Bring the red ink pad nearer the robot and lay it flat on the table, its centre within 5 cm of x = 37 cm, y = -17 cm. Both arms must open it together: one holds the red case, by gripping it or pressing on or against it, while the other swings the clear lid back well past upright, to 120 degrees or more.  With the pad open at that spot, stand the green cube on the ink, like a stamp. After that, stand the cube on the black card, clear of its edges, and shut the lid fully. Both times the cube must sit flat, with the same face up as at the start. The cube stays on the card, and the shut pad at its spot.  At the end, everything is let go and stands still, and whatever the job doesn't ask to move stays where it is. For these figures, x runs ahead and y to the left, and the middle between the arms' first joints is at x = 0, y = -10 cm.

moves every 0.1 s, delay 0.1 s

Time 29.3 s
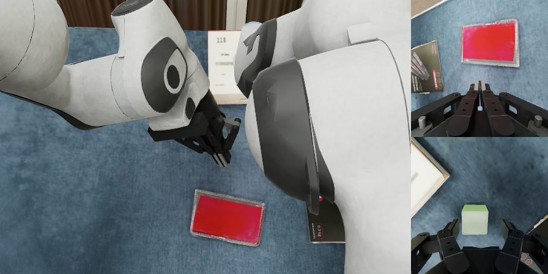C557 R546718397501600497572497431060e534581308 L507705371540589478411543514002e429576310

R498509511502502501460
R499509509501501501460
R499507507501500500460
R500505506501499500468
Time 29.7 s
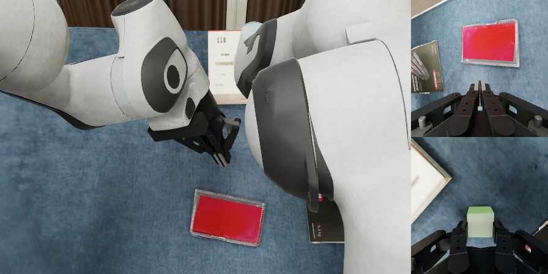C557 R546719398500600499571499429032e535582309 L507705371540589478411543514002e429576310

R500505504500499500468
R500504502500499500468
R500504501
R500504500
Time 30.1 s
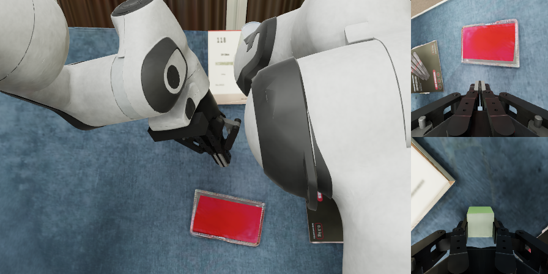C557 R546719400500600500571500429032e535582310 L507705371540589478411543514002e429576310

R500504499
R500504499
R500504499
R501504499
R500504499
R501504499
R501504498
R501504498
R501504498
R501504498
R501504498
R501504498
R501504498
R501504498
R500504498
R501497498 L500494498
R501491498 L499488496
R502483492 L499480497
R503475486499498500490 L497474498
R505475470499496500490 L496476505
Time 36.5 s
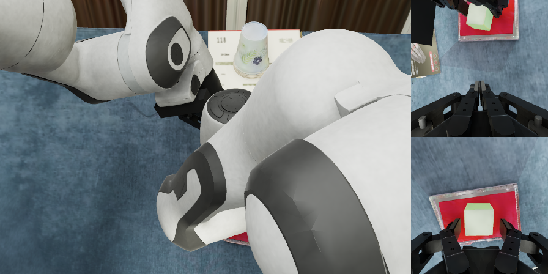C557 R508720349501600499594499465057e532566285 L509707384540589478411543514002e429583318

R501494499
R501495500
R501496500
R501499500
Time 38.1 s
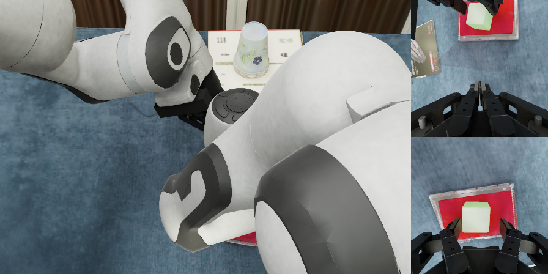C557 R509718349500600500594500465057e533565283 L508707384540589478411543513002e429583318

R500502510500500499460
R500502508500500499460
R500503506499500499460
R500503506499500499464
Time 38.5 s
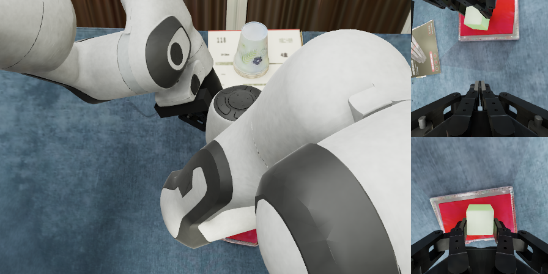C557 R509717350500600500594500465034e533566283 L509707384540589478411543514002e429583318

R500503506499500499468
R500503506500500499468
R500503505500500499468
R501503503
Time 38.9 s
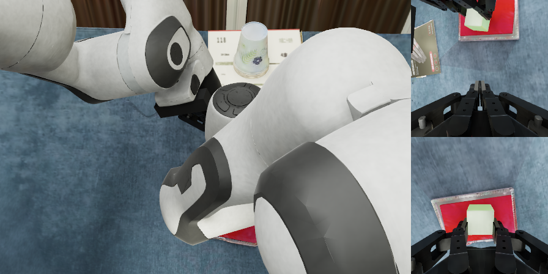C557 R509717351500600500593500464032e533566284 L509707384540589478411543513002e429583318

R501503502
R501503501
R501502500
R501495499
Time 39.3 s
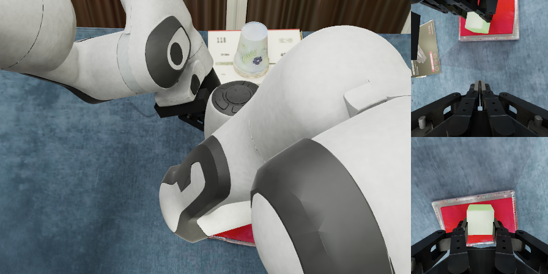C557 R509718352500600500594500465032e533566285 L509707384540589478411543514002e429583318

R500488499
R507481498
R513473498
R527474497
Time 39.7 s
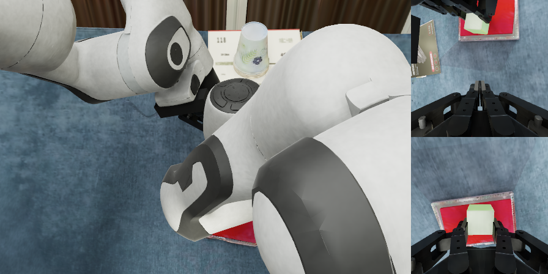C557 R510717352501600499594498466032e533566285 L509707384540589478411543513002e429583318

R538477496
R541482492
R545486489
R545488487
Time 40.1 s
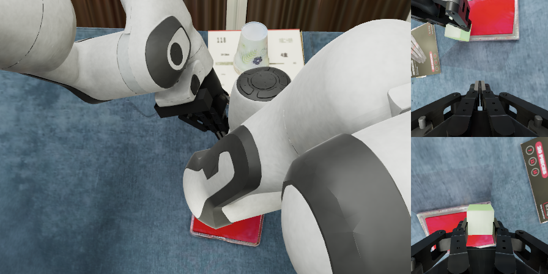C557 R521714354502600499593497463032e538564282 L509707384540589478411543513002e429583318

R545489488501498503490
R531489489502498503490
R531489493502498503490 L499500497
R532489496502498503490 L499499493
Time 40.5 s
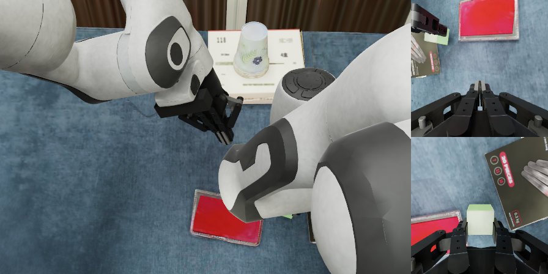C557 R535714352503600497593497463032e542563281 L509707384540589478411543513002e429583318

R537490499503498503490 L498499490
R542491503503499503490 L498497487
R542491507503499503490 L497496485
R540492510503499503490 L495494484
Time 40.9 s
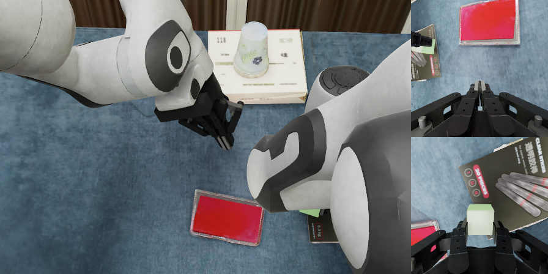C557 R548714353503600497593497464032e545563281 L509708381540588476411544513002e429583318

R538492514503499503490 L494491482503499501499
R538494517502500503490 L492488480503498501499
R533496516 L492487480503498501499
R526502513 L490486474503499501499
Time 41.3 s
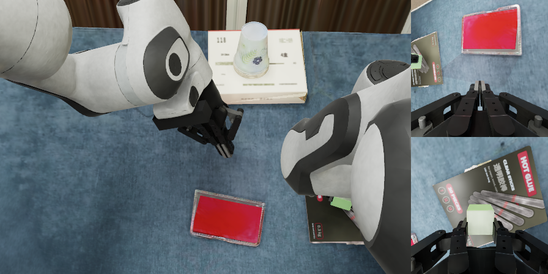C557 R561712356502600499593498464032e548564282 L509707376541588475411545512002e428580315

R518508510 L488486467504499501499
R508513507 L486490459504499502499
R500517504 L484494453504499502499
R496516504 L483504452504499503499
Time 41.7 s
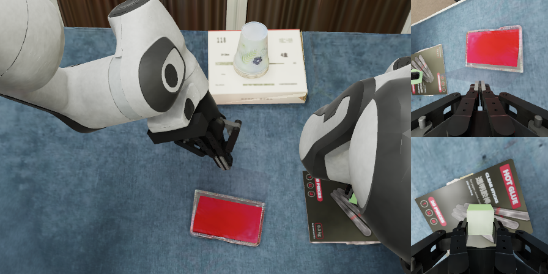C557 R569715358501600498593498464032e549565287 L507704367542587475412546512002e427575309

R494513505 L482512454504499503499
R494507503503499501490 L483523460504499503499
R494501501504499501490 L484530466504499503499
R494501501504499501536 L487533476503500502499
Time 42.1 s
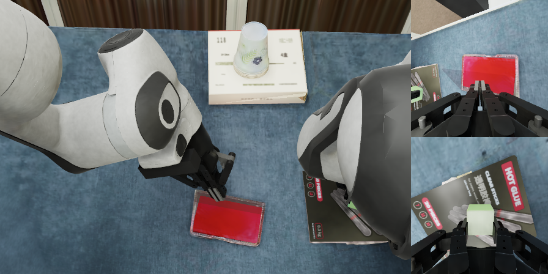C557 R569718358501600496593498464032e548567291 L504708354541588476411545512002e428571304

R493501501504500501536 L490533484503500501499
R493501501504500501536 L495528493
R494500500503500501528 L499524499
R494493501503500501520 L500519503
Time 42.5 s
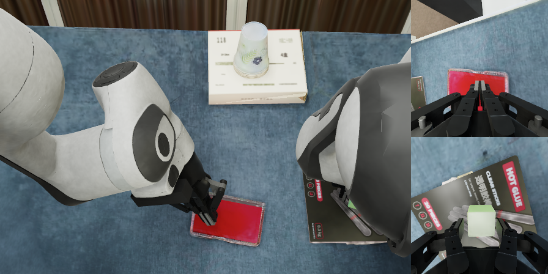C557 R569719358501600496594498465052e548567291 L501716347540589476411543513002e428573306

R494485501504500501511 L500515505
R494472501503500501520 L499510505
R494459500503500501517 L499507506
R494447498502501501515 L498499507503500501499
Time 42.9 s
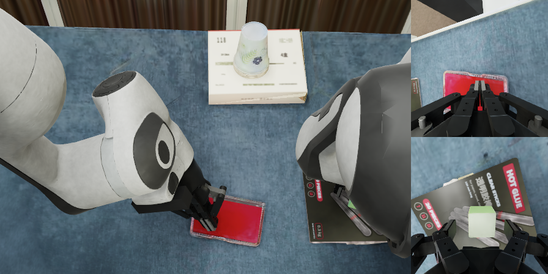C557 R569718359502600498594498465075e548567290 L501719346541588476411544512002e427575309

R493439495502501502506 L497493507503500501499
R492449493501501503500 L497492507503500501499
R491459492501501503500 L491479508503499501540
R491470490 L485467508502499501540
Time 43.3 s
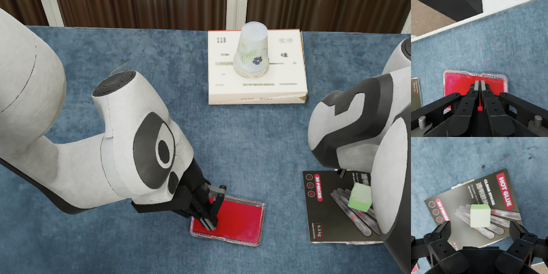C557 R570705361502600499594498466085e551563279 L501719347541588477411544512003e427574308

R491479490 L483464506502500501540e498477463
R492486489 L478464506502500502540e500476459
R493490490 L476469503502500503540
R493492490 L475476501502500503540
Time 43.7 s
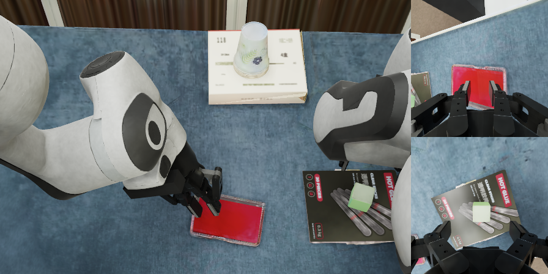C557 R569700361501600500594499466085e552561274 L499711349542588477412546512028e425570302

R493493490 L478480499502500503540
R493493490 L481483499502500502540
R493493490 L484485498501500502532
R493493491 L487489498501500502524
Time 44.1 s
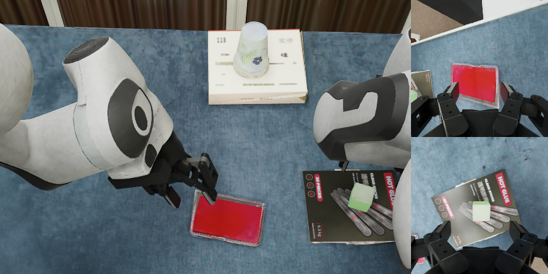C557 R569700360501600499594499465085e552561273 L494705351542588478411545512065e426566295

R495494493 L489491499501500502515
R497496496 L489491499501500502507
R499498498 L489491499
L489490500
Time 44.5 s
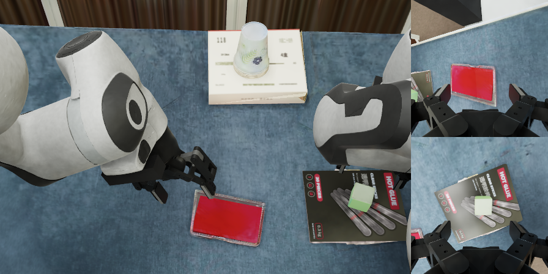C557 R567698358500600499594500465085e553560270 L492703351541588477411544512085e426565292

R501502501 L490491500
R501502502 L492493500
R501502502 L494494499
R501502502 L495496499
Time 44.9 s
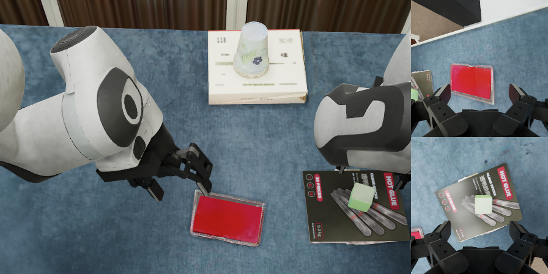C557 R567698358499600500594500465085e553560269 L490701351541588477411544512085e427564290

R501502502 L495496498
R501502502 L495497499
R501502502 L496497499
R501502502 L497498499
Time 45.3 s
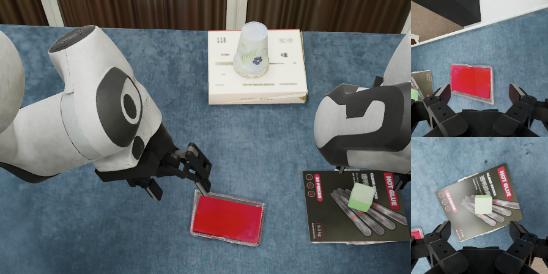C557 R567698358499600500594500465085e553560269 L490701351541589478411544512085e428564288

R501502503 L498499499
R501501503
R501501503
R500500504
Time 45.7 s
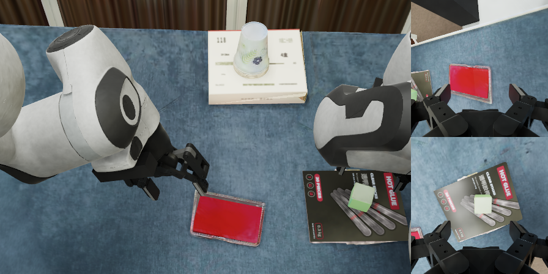C557 R567698357500600499594500465085e553560270 L489700351540589478410543513085e429563286

R500500503
R500499502
hold
hold
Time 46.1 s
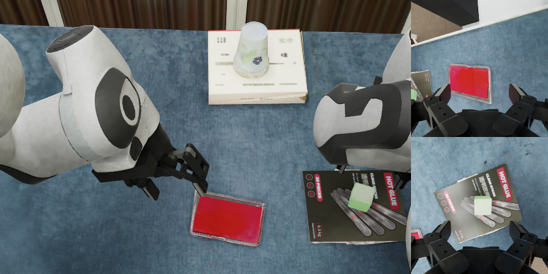C557 R568698358500600499594500465085e553560270 L489700351539589478410543513085e429563286

hold
hold
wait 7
L501499502
L501499502
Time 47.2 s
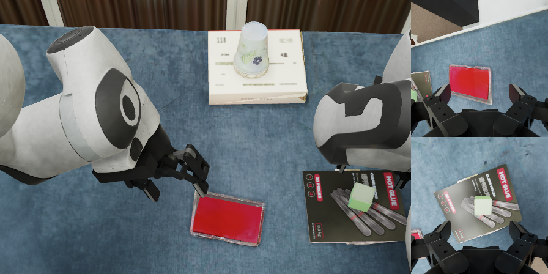C557 R568698358500600499594500465085e553560270 L489700350540589478411543512085e428563287

L501499502
